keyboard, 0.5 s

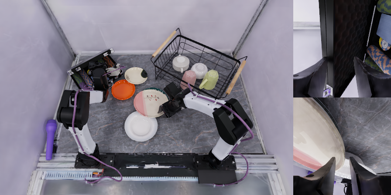R 56 910 402, -27 95 13, 47 25 -85, 25. L -331 799 664, -26 15 95, 16 98 -11, 42. Camera 969, -3 87 49, 100 3 0

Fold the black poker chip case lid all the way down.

R> x1 L> d9 f22 s16 i3 e1 j1 x1
